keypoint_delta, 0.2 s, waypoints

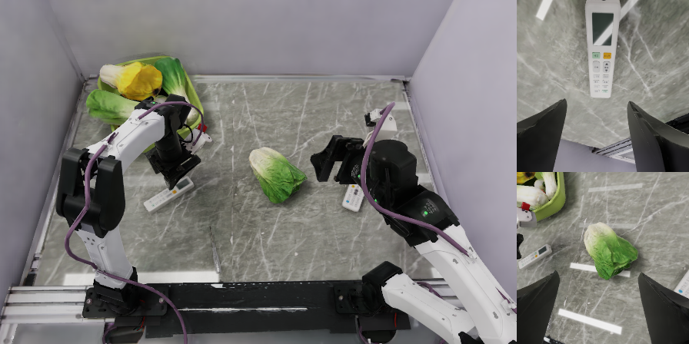R 179 661 433, -33 36 87, 92 33 21, 86. L -226 864 493, 2 100 2, 65 0 -76, 64. Camera 961, 2 86 51, 100 -3 0

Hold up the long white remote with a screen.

R500500500 L500493500487500494499501492
